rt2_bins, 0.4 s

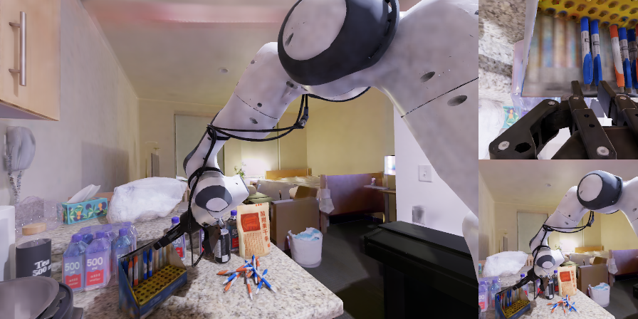R 720 92 150, 65 49 -57, -60 80 0, 24. Camera 113 326 417, 70 -71 1, -71 -70 -2

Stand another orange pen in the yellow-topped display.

0 87 96 160 118 158 131 186
